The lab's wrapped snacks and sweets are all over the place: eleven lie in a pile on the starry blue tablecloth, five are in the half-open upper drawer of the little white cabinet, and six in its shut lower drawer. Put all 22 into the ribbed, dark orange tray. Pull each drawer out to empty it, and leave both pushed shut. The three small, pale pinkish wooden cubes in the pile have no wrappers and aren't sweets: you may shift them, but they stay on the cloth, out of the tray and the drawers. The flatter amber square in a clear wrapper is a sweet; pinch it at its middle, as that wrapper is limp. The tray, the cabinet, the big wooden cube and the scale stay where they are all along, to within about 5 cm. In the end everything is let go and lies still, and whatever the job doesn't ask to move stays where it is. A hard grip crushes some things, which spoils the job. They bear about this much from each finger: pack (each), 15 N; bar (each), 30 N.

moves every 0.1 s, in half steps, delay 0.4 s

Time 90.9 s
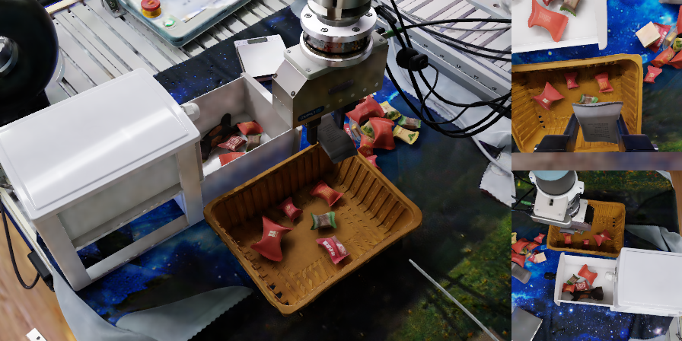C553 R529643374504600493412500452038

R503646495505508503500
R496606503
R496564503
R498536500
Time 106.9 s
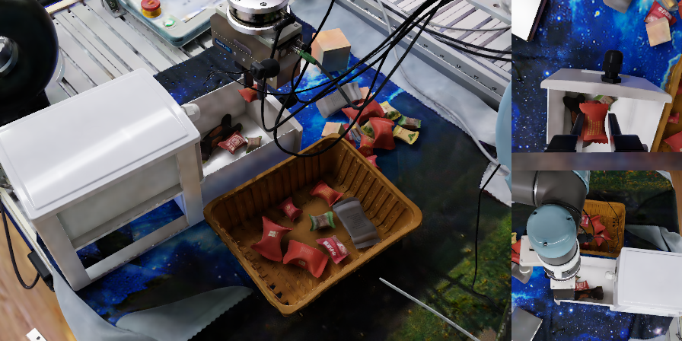C553 R502648406500600500430500571025

R590592301502438500500
R578614326502440500500
R553640384500452500500
R530658433500464500500
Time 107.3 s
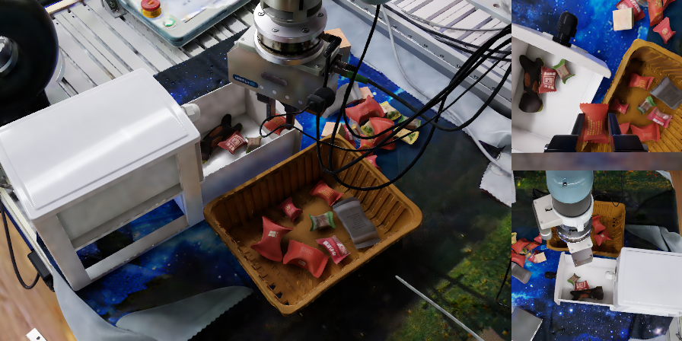C553 R511645386500600500414500551025

R511632473500478500500
R500604498500486500500
R497566505500494500500
R497538505
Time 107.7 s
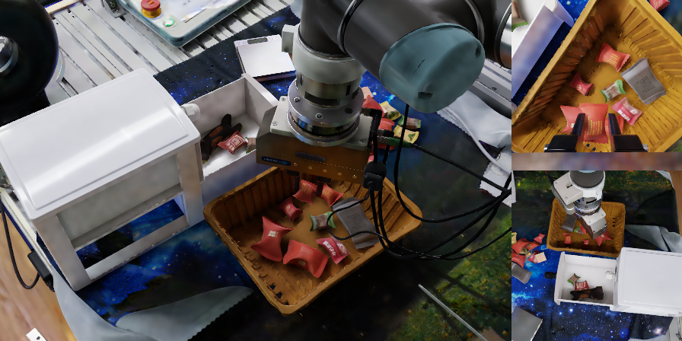C553 R521656363500600501404500527025

R498520502
R500510500
R500506500500500500514
R500504500500500500512
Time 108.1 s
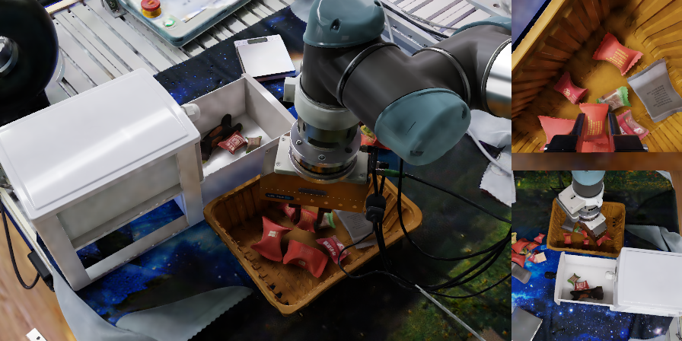C553 R522671360500600501402500518025

R500500500500500500509
hold
hold
hold
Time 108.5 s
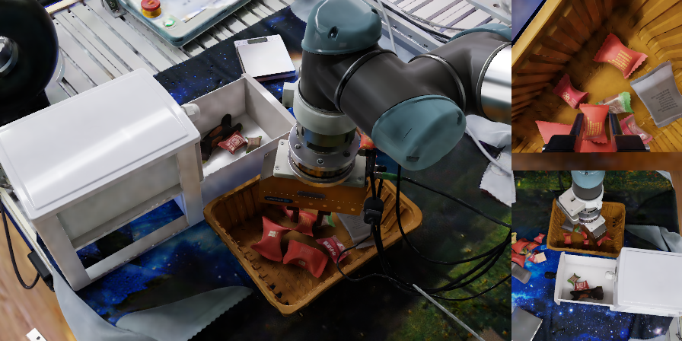C553 R522674361500600501402500518031

hold
hold
hold
hold
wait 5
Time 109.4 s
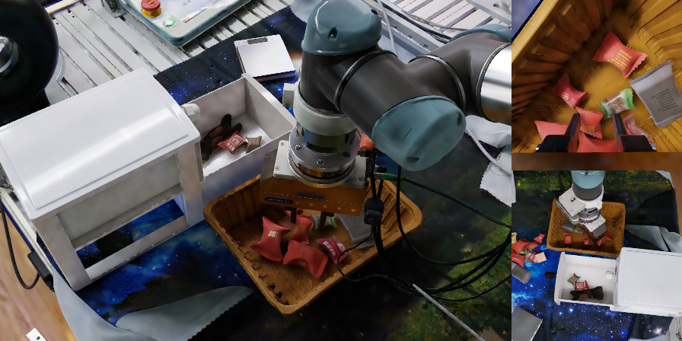C553 R522674360500600500402500518036

R500466500
R500430500500502500500
R498388509500514500500
R493354518500524500500
R474360556500544500494
R457374594500560500494
R432418645500570500488
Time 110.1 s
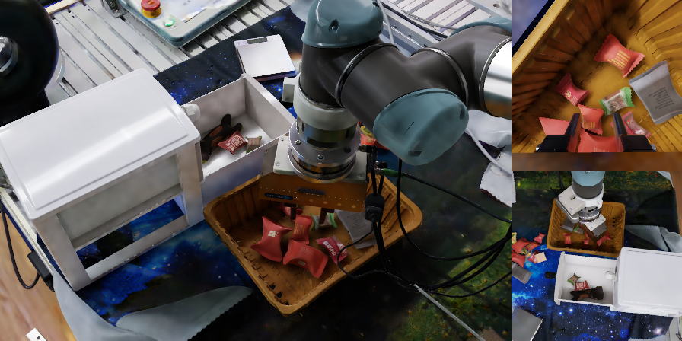C553 R522670361500600501402500518036

R414456688500576500488
R406486708500576500488
R403506716500576500488
R407524705500572500490
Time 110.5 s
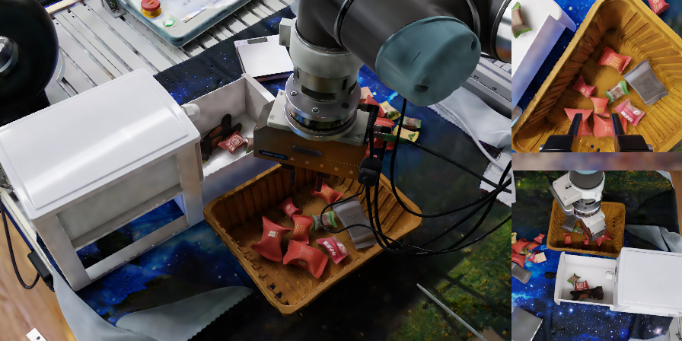C553 R520655365500600501405500530031

R413538694498568500492
R436556645498556500494
R456572600498544500495
R477564551500528500500
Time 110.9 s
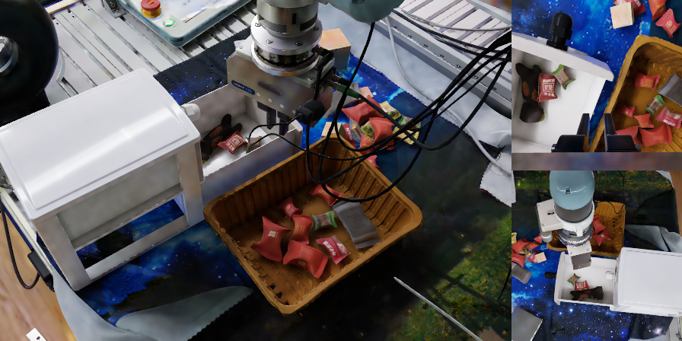C553 R510650387500600501418500558015

R491552518500518500500
R498534502500510500500
R503524495
R501516496
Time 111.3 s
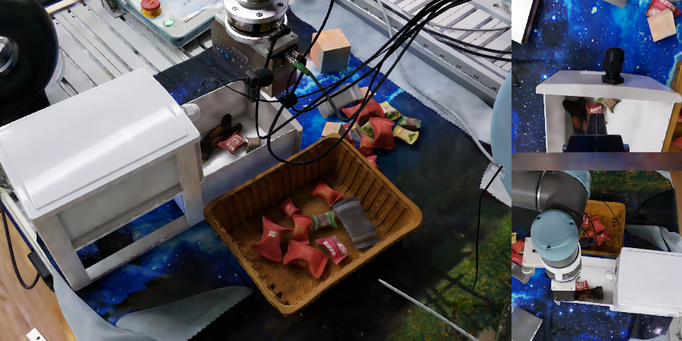C553 R500654408500600500437500577000

R502510498
R502508498
R500504498
hold
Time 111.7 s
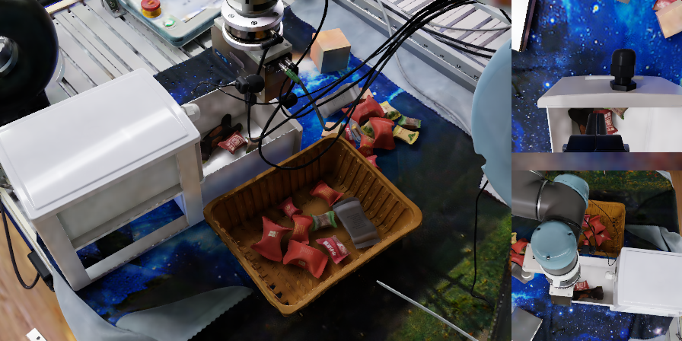C553 R499659411500600501442499582000

hold
hold
R500530500
R500562500
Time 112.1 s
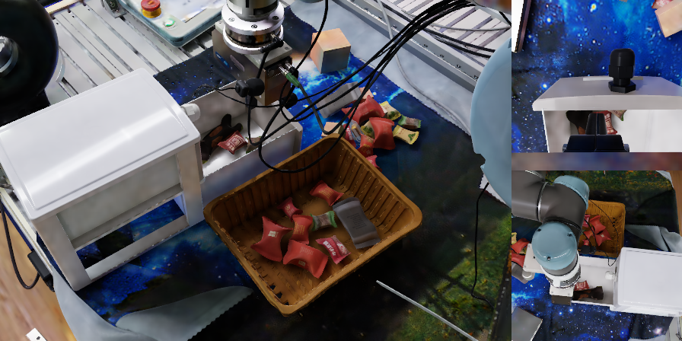C553 R499661410500600501443500582000

R500584500
R500594500
R500574500
R500550500
R500528500
R500514500
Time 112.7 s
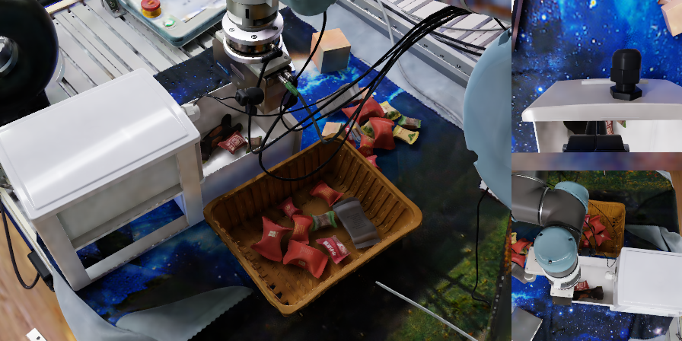C553 R499666410501600500443500582000

R500506500
hold
R488500490500484500500
R477500478500470500500
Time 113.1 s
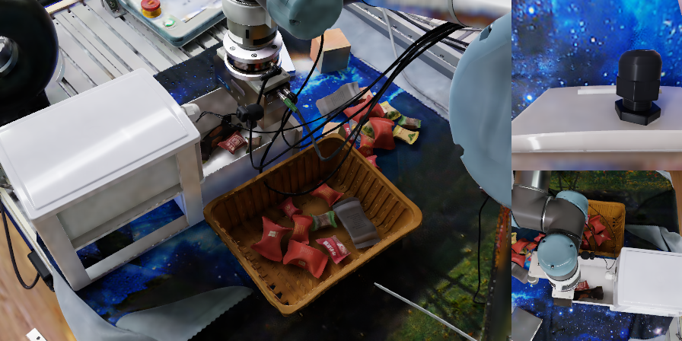C553 R499673410501600500443500582000

R472498469500456500500
R468498461500448500500
R470496459500434500500
R471496457500424500500
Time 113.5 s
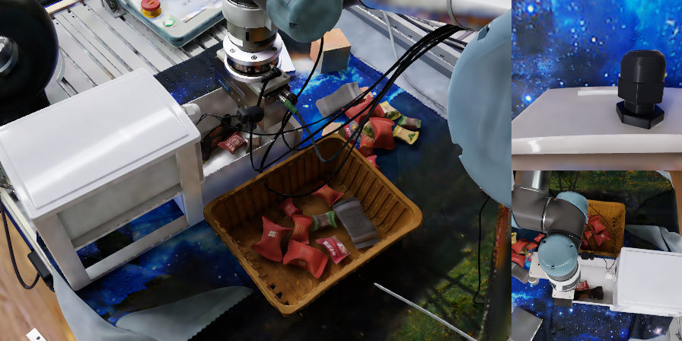C553 R499674410500600501442500581000

R474494462500428500500
R479494465500436500500
R485496474500456500500
R492496481500472500500
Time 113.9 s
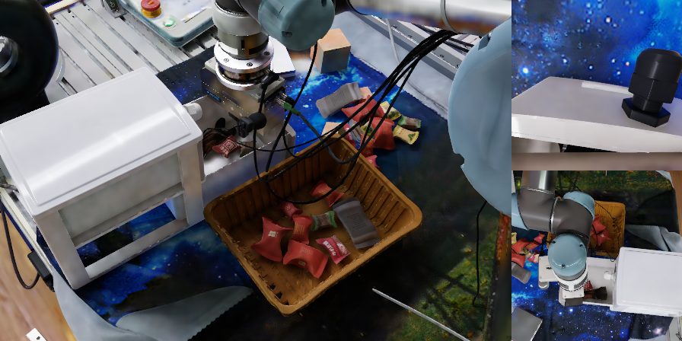C553 R495675406500600500426500567000

R496496489500486500500
R499496494500492500500
R499496496
R500496498
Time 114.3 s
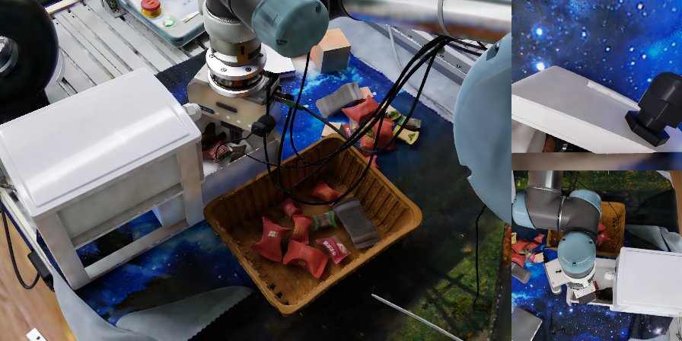C553 R493675402500600501411500545000

R502496498
R502496498
R502496498
hold
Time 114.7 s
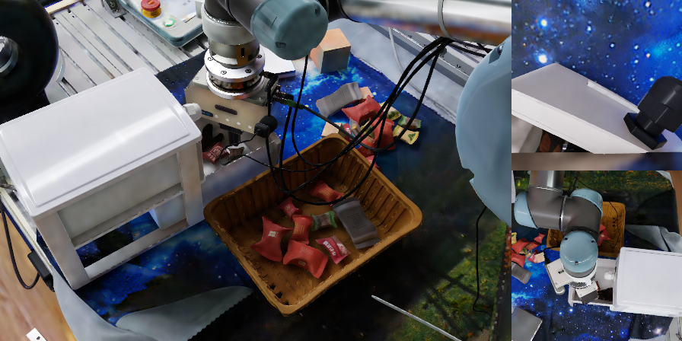C553 R492675401500600501409500541000

hold
hold
hold
R500462502
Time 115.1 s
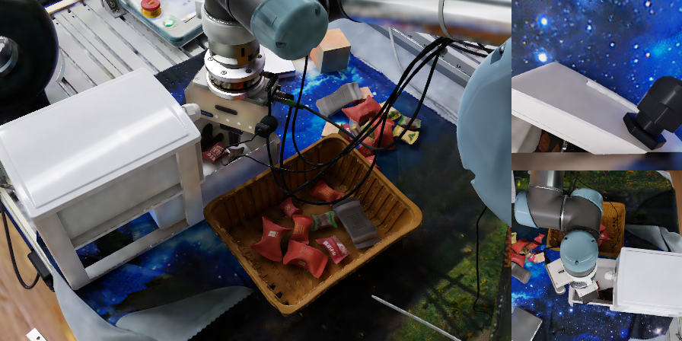C553 R492675401500600500408500540000

R500424500
R512384488
R524354475
R560362433502500500538
R594378394502500500538
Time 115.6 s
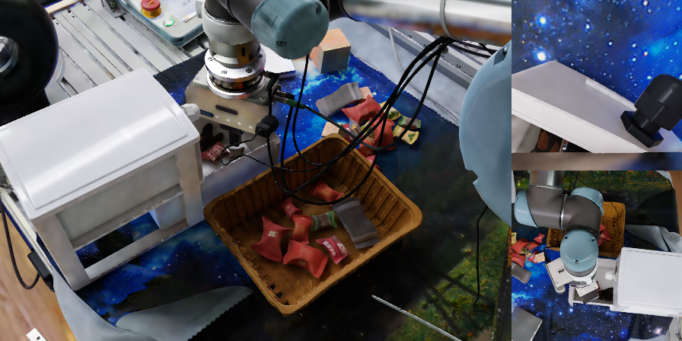C553 R493673401500600500408500540000

R599414389500500500529
R598450394500500500509
R569476424
R544492453
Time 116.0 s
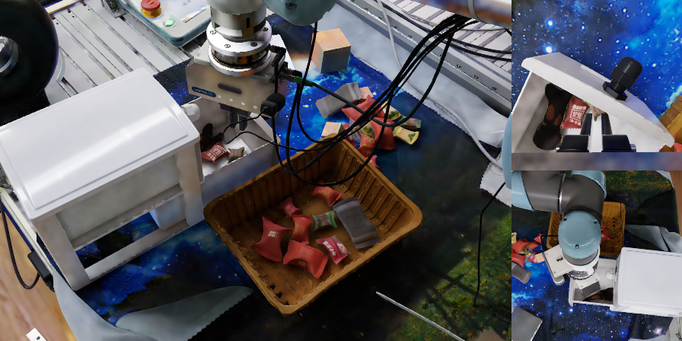C553 R495658397500600500408500540019

R524498475
R512500488
R507500495
hold
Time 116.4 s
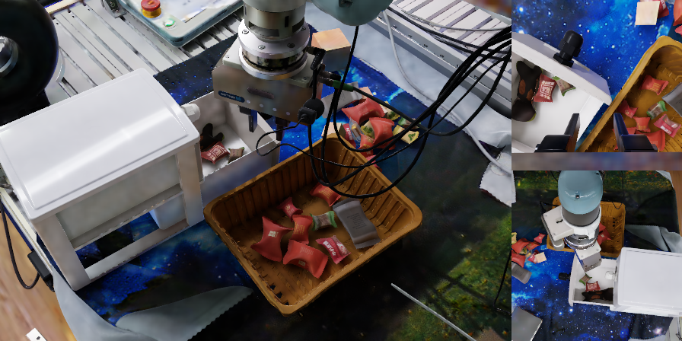C553 R506650384500600501408500540037

hold
hold
hold
hold
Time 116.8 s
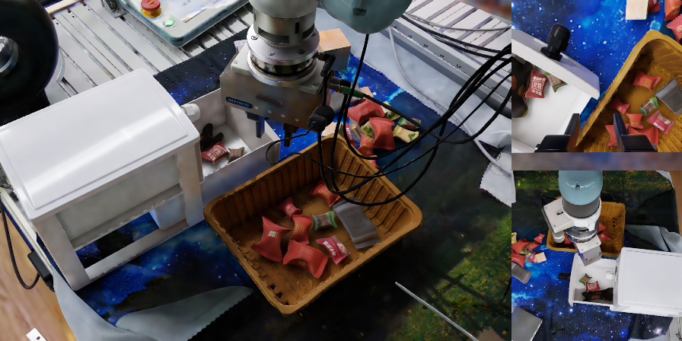C553 R509650382500600501408500540037

hold
R501504524485514507511
R501508547470528514511
R505514589448548528507
R508520625433564542500
R509524641422578558500
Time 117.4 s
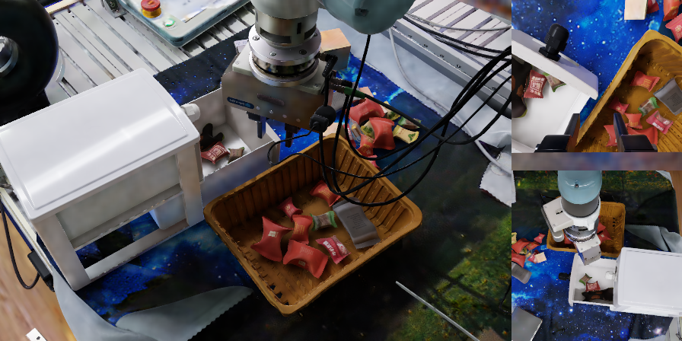C553 R509650382500600500409500540039

R508526649418588569500
R500534628436574561500
R493540609455556550500
R480550565475536531500
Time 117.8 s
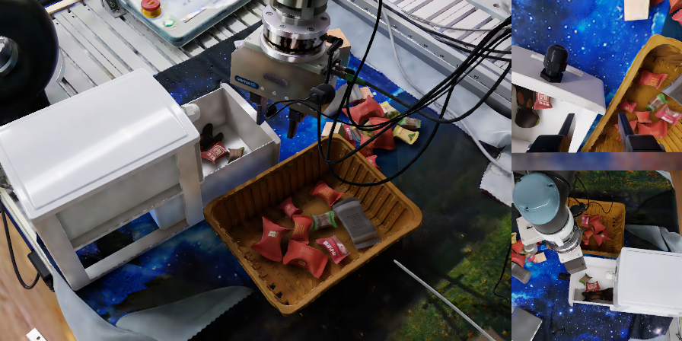C553 R509652390489598483417500555047

R468560526487520519500
R472550501494510509500
R479536488497504505500
R487522486
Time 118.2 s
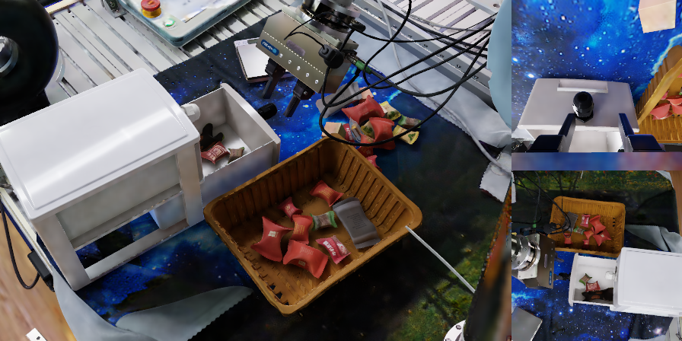C553 R509656406457584465437501578047

R492512489
R495506493500500500492
R497502496500500500492
R497502496500500500484
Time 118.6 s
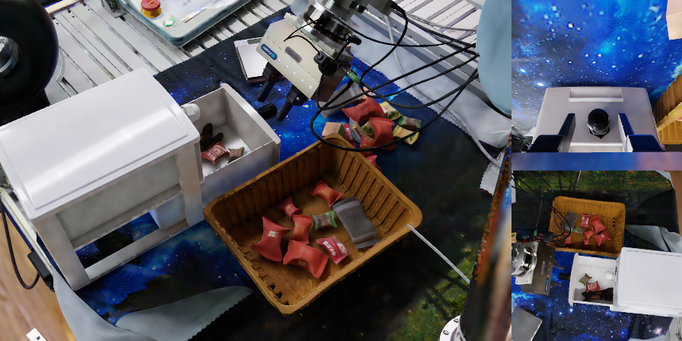C553 R506661408450580465442500582047

R498500498500500500484
R498500498500500500484
R498498500500500500484
R500498500500500500485
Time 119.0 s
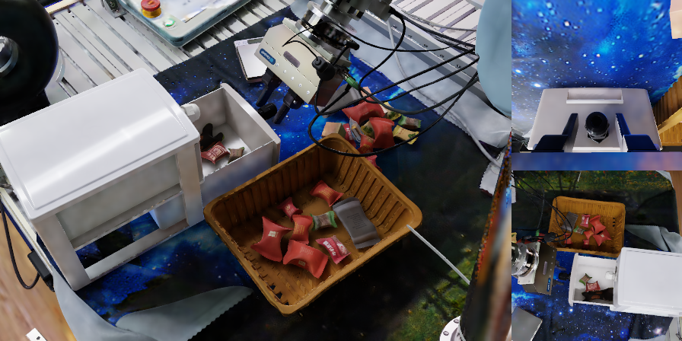C553 R506662407450579465443500582039

R500498500500500500492
R500498500500500500492
R500498500500500500492
hold
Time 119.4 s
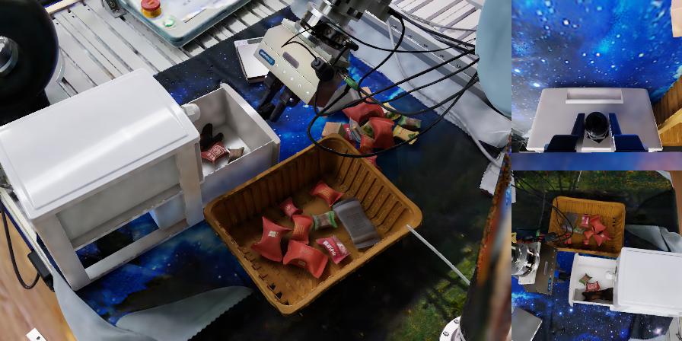C553 R506663407450579465443500582025

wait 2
R514500511
R527500521
R545500534
R561504543
R559506542
R552506537
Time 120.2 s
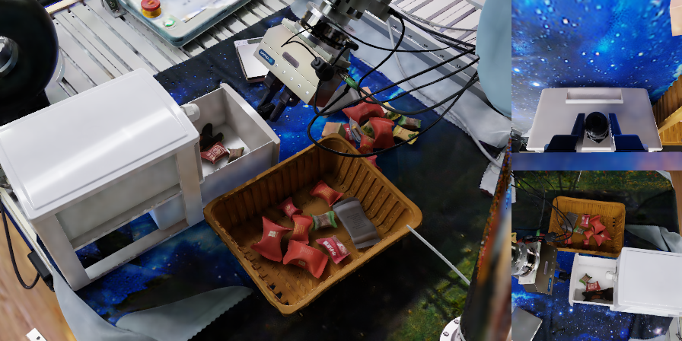C553 R506662406450579465443500582025

R537504525
R523504516
R514504510
R509504504
